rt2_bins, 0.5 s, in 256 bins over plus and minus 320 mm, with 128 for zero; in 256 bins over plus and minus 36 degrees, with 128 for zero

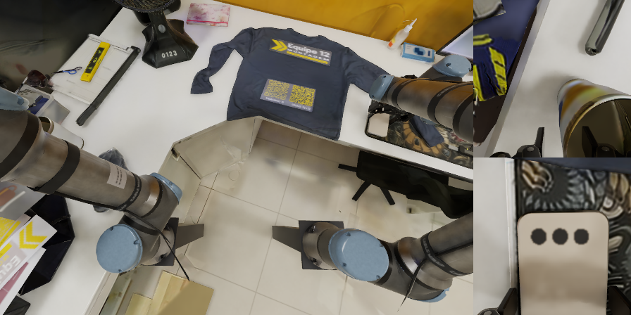R 507 -608 3, 0 0 -100, -33 -95 0, 88. L 368 748 141, 0 -4 -100, 0 -100 4, 40. Camera 73 1 759, 31 1 -95, 2 -100 -1

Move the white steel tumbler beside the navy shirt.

0 128 128 128 128 128 128 119 128 128 128 128 128 128 255
